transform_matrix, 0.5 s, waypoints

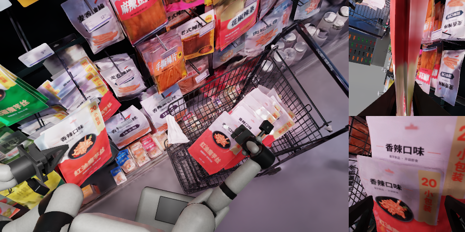R 443 -319 877, 50 18 -85, -44 -79 -43, 85. L 208 201 1303, 73 -45 -52, 39 89 -22, 17. Camera 116 -202 1954, 32 17 -93, 19 -98 -11
right matrix: 0.743 -0.443 0.502 0.443 -0.591 -0.786 0.181 -0.319 0.315 -0.431 -0.846 0.877; gripper: 0.085
left matrix: -0.564 0.389 0.728 0.208 0.041 0.894 -0.446 0.201 -0.825 -0.222 -0.520 1.303; gripper: 0.017

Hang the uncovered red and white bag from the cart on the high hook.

right matrix: 0.743 -0.443 0.502 0.450 -0.591 -0.786 0.180 -0.321 0.315 -0.431 -0.846 0.836
left gripper: 0.009
